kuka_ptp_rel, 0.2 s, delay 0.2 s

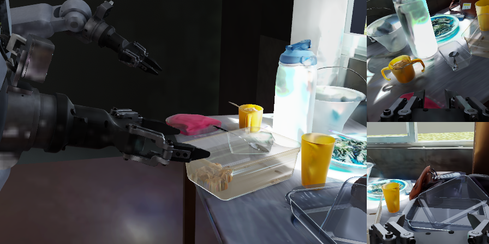R joints -98 61 70 134 41 -35 -28, 415 -323 234, 92 28 -28, 28 -96 -2, 90. L joints 107 -38 -78 -124 -37 33 30, 436 371 203, 79 -30 -53, -48 -85 -23, 30. Camera 321 -835 431, 15 94 -31, 99 -16 1

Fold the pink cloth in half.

L: PTP_REL {A1 2.13, A2 5.87, A3 -0.19, A4 3.47, A5 3.13, A6 -0.21, A7 3.02}
L: GRIP(29.7)
